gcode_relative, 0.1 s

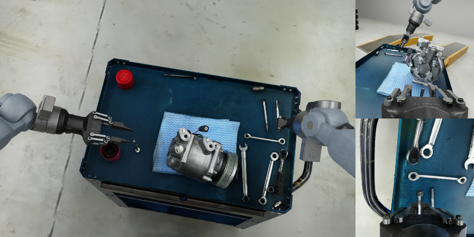R 561 -245 26, 32 18 -93, -14 98 14, 7. L 410 183 121, 6 -94 -35, -98 -12 14, 33. Camera 129 -8 1160, 32 6 -94, 18 -98 0

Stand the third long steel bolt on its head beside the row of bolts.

T1 G91 G1 X0.3 Y1.2 Z3.6 A0.2 B-0.2 C0.3 S0.0
T2 G91 G1 X1.4 Y-1.4 Z3.5 A-0.5 B0.8 C0.9 S33.3
